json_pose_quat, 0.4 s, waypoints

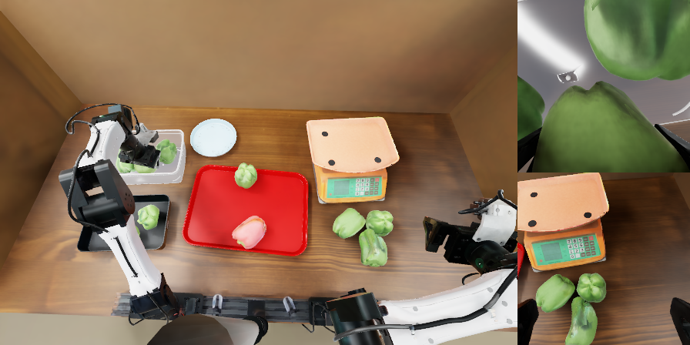R 169 -420 312, 76 -7 -64, -10 -100 -1, 95. L 442 397 74, 11 0 -99, -17 -98 -2, 71. Camera -4 -12 845, 48 2 -88, 3 -100 0
{"right": {"position": [0.169, -0.420, 0.312], "rotation": [0.017, 0.906, -0.045, 0.421], "gripper": 0.095}, "left": {"position": [0.442, 0.397, 0.074], "rotation": [0.007, -0.995, 0.088, -0.054], "gripper": 0.071}}

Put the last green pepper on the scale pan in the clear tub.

{"right": {"position": [0.170, -0.420, 0.312], "rotation": [0.016, 0.905, -0.044, 0.422], "gripper": 0.096}, "left": {"position": [0.443, 0.401, 0.049], "rotation": [-0.009, -0.996, 0.078, -0.035], "gripper": 0.065}}
